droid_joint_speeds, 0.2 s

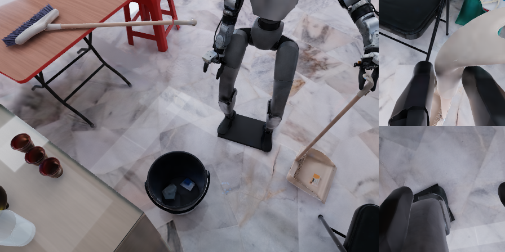R joints -7 0 -18 77 9 -16 3, 131 -198 535, 43 -13 -89, -39 -92 -5, 69. L joints 15 37 29 21 -32 13 -27, 219 405 752, 81 14 -57, 24 -97 10, 21. Camera 1008 53 1501, -48 -22 -85, -35 93 -4

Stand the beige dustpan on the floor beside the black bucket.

[0.00, 0.00, 0.00, 0.00, 0.00, 0.00, 0.00, 0.00, 0.00, 0.00, 0.00, 0.02, -0.01, -0.02, -0.01, 1.00]
